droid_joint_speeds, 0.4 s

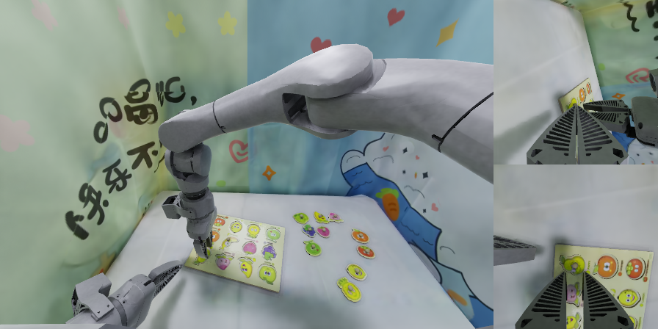R joints 32 17 -114 -70 113 -69 -1, 219 153 45, -1 0 -100, 98 -18 -1, 32. L joints 135 -3 -34 -147 -102 47 14, 156 220 69, 80 -34 -50, 38 -35 85, 0. Base. Camera -119 25 584, 84 0 -54, 0 -100 0

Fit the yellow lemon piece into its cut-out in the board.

[0.24, -0.51, -0.11, -0.77, 0.28, 0.24, -0.28, 0.72, 0.00, 0.00, 0.00, 0.00, 0.00, 0.00, 0.00, 1.00, 0.000, 0.000, 0.000]
